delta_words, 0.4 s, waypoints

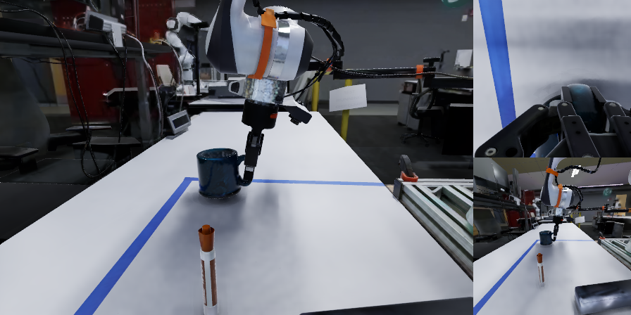R 24 237 656, -18 98 2, -12 0 -99, 25. Camera 293, -1 29 96, 100 2 0

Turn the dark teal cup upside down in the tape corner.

R left 1 down 2 away 1 tipaway 0 close 25
